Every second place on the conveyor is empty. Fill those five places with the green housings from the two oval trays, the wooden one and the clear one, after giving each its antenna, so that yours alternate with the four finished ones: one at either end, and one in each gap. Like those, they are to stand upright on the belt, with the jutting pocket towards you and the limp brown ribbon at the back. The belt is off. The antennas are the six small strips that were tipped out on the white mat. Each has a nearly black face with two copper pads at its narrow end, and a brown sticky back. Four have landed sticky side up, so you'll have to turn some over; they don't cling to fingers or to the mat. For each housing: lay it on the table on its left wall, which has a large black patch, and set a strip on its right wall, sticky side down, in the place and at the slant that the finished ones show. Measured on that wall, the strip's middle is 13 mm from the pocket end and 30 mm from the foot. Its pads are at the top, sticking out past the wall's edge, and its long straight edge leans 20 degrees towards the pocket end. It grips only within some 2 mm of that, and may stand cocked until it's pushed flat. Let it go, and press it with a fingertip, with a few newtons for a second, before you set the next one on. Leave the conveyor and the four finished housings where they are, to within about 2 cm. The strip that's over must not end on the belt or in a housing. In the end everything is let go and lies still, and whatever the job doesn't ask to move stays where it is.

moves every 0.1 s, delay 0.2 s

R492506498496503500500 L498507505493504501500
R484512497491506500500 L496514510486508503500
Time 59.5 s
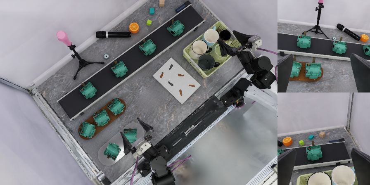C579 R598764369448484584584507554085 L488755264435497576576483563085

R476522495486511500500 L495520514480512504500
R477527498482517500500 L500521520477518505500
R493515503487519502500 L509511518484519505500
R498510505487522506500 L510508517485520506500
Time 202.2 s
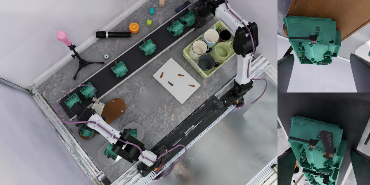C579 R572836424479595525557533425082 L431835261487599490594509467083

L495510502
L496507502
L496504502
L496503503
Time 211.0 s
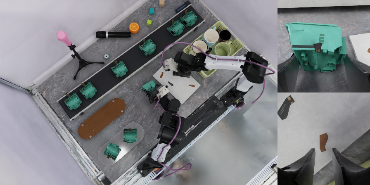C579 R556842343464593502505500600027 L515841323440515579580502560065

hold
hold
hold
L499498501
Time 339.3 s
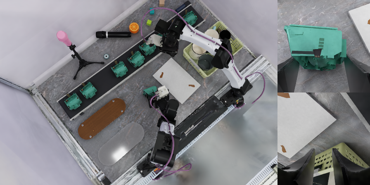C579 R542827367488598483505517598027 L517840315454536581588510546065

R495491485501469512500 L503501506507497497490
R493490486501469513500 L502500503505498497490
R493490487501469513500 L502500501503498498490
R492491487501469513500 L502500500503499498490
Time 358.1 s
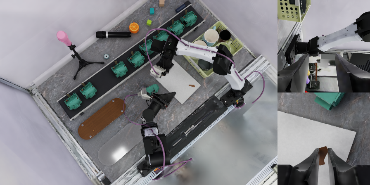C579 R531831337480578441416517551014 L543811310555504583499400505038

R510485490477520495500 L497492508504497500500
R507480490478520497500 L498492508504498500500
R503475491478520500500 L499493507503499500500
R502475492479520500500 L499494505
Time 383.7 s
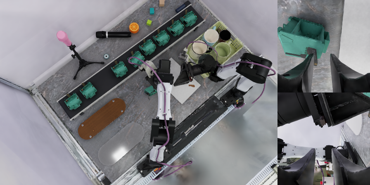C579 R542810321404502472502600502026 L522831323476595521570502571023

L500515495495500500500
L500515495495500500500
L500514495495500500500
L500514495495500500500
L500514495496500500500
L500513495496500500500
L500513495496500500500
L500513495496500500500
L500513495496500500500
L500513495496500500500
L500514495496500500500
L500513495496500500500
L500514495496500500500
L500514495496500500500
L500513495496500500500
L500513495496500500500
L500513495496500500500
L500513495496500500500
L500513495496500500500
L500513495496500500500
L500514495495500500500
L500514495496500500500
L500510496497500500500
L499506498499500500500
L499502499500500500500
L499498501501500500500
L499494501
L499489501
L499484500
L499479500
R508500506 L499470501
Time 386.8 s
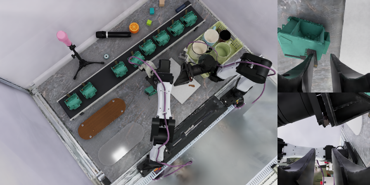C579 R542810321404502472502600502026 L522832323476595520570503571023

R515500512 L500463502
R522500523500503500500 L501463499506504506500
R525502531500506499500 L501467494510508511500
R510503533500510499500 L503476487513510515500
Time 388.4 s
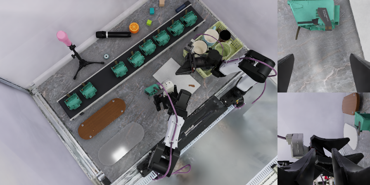C579 R545809337401502488501600502026 L528832306453564561586516549082

L505486501540493511500
L505488501541491509500
L499493508537489506500
L494492513533489503500
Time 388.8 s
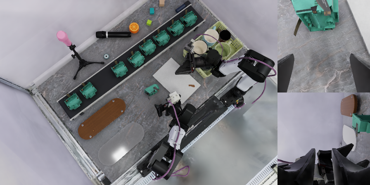C579 R545810337401503489503600502026 L530837302448539576585517550082

L492485518531489498500
L495478516527491496500
L494478515521492495500
L494477513517494494500
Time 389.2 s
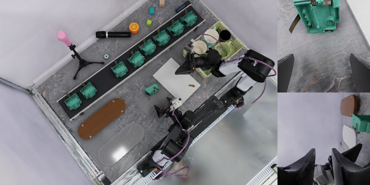C579 R545810337401503489503600502026 L529843304442519579582516556082

L493481512513495495500
L493488510509496496500
L495492510507497497500
L497493510506498497500
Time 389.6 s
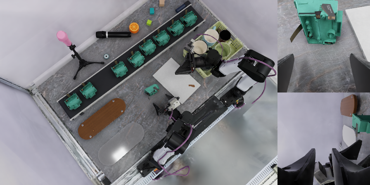C579 R545810337401503489503600502026 L526841307439512579580507560082

L499494511505499497500
L502493511505500497500
L504491510505501497500
L505491508505501497500
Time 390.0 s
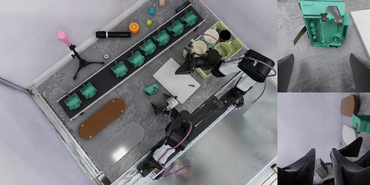C579 R545810337401503489503600502026 L524842307437511577578507562082

L505491507505501497500
L504491506505500497500
L504492506505500497500
L503493505504500498500
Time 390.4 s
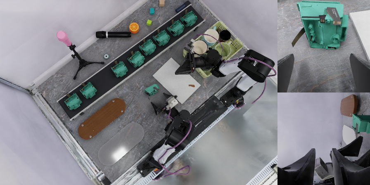C579 R545810337401503489503600502026 L524842308438511578578507562082

L503494504503500498500
L501496502
L501498501
hold
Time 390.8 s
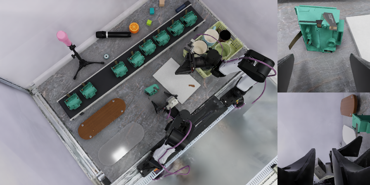C579 R545810337401503489503600502026 L525840310438509578578503562082

hold
L500500504501501499500
L499501509501502499500
L496501513
L493503515501501499500
L492505514
L493506512
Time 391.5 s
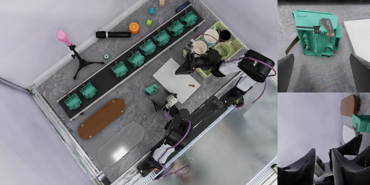C579 R545810337401503489503600502026 L524839313438509578578500562082

L494505510
L496505509
L495505507
L494505506498500501500
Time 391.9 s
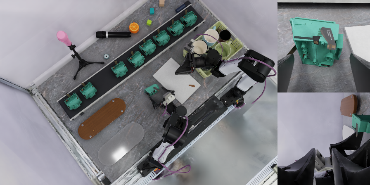C579 R545810337401503489503600502026 L521839316438509578578499562082

L493505505
L494505504499499501500
L496506502
L498507500
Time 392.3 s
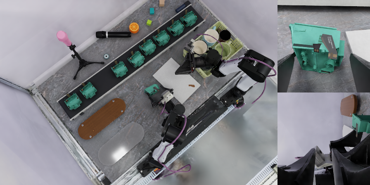C579 R545810337401503489503600502026 L519839318438509578578498563082

L500505499
L500504500
L500504500
L500504500
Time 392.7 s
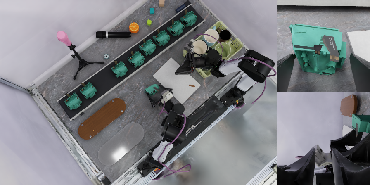C579 R545810337401503489503600502026 L519840318437509577578499563082

L500504500
L500503500
hold
hold
hold
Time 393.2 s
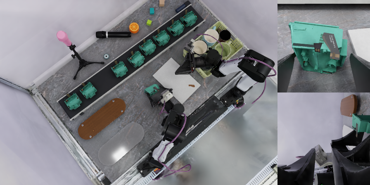C579 R545810337401503489503600502026 L519841318437509577578501563082

hold
hold
hold
L500500500500500500462
L500500500500500500462
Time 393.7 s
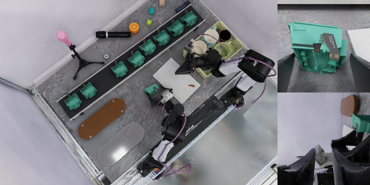C579 R545810337401503489503600502026 L519841318438509578578500563082

L500500500500500500472
L499500499499500500480
L499500499499500500480
L499500499499500500480
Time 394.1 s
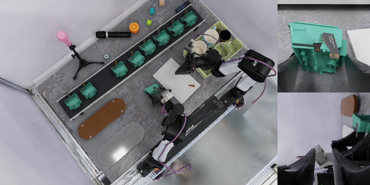C579 R545810337401503489503600502026 L519841318438509578578500563066

L500493499
L500485499
L495477500492504502490
L492469501487509503490
L484470502482512504490
L481479500476515506490
L479494498471517507490
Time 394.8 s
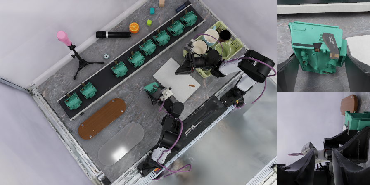C579 R545810337401503489503600502026 L516830320441512580580502560066

L480502499468519508490
L482499502469520507490
L482496504471521506490
L482494504472521506490
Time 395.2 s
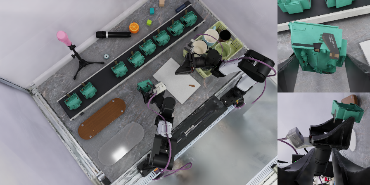C579 R545810337401503489502600502026 L507826320447526581585518550066

L482494503473521505490
L481494502473521505490
L481493502474521505490
L480492502475521505490
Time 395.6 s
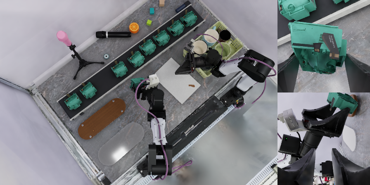C579 R545810337401503489502600502026 L498824322458545579590532530066

L480494502475521504490
L479499502474521504490
L479504500473521504490
L478505499472521504490
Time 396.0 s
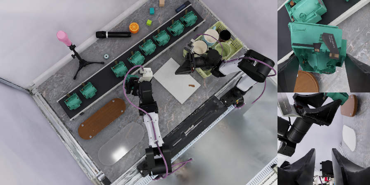C579 R545810337401503489502600502026 L488819324467559574591540509066

L478503498473520504490
L477502499473520504490
L477502497474520504490
L477504496473520503490
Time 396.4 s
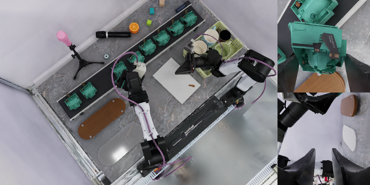C579 R545810337401503489502600502026 L478818326474574562589543485066

L476505494473519503490
L476506494473519503490
L477507493472519503490
L477508492472519503490
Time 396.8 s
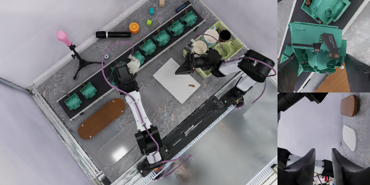C579 R545810337401503489502600502026 L468817329479585548583541463066

L477509491472518503490
L477513488471518503490
L476516485470517504490
L483523483471516503490
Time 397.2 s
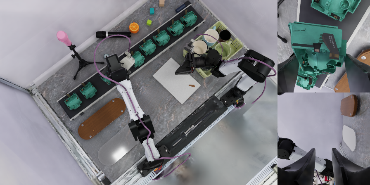C579 R545810337401503489502600502026 L459818333482593533574535442066

L490527480474514503490
L497525478478511501490
L501520481484507501490
L500513488490504501490
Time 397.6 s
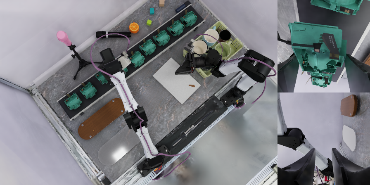C579 R545810337401503489502600502026 L452825333482597516564523427066

L500511492494502501490
L501513492495501501490
L501514493495501501490
L500510495497501501490
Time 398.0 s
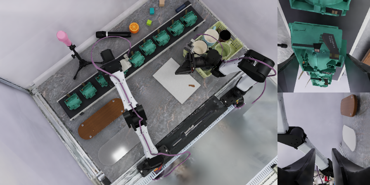C579 R545810337401503489502600502026 L452829330483598509561518423066

L499504498
L499505498
L499503497
L500501497
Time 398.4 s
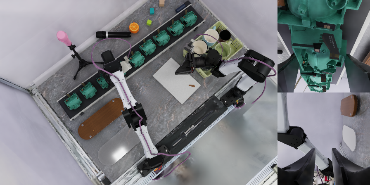C579 R545810337401503489502600502026 L452834330484598507561515422066

L500501497
L500501497
L500501497
L500501497
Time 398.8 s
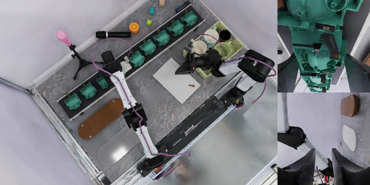C579 R545810337401503489502600502026 L452834330483598507561516422066

L500501497
L500501497
L500501497
L500500497
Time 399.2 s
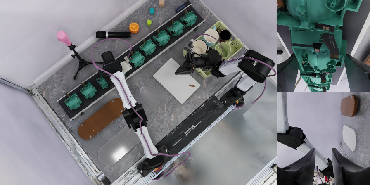C579 R545810337401503489502600502026 L452834329483598507560516422066

L500500497
L500501497
L500500497
L500501497
